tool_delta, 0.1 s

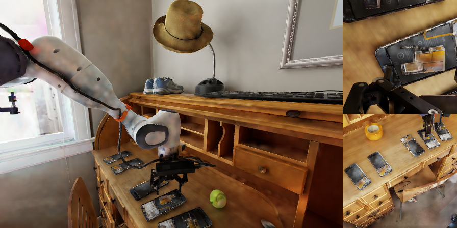R -12 429 507, 1 100 0, -98 0 -17, 84. Camera 638, 0 19 98, 100 0 0

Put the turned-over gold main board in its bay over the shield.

R500504506499499496500
